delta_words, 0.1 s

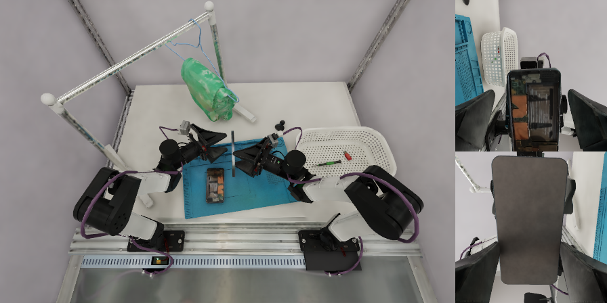R 17 660 348, -87 0 49, 0 100 -1, 72. L -34 663 414, 80 0 60, 1 -100 -1, 90. Camera 851, -2 87 49, 100 2 0

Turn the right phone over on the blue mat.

R right 0 tipaway 0 close 14 L right 23 up 6 near 21 tipaway 1 cw 5 tipright 1
